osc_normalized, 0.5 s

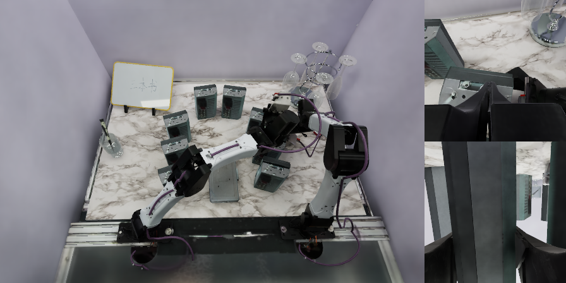R 413 -176 95, 24 75 -61, -95 31 1, 59. L 407 -180 197, 96 -15 -25, -16 -99 -2, 3. Camera -146 61 940, 50 -1 -87, -2 -100 1

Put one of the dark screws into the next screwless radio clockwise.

[0.000, 0.000, 0.000, 0.000, 0.000, 0.000, -0.07, 0.000, 0.000, -0.032, 0.000, 0.000, 0.000, 1.00]
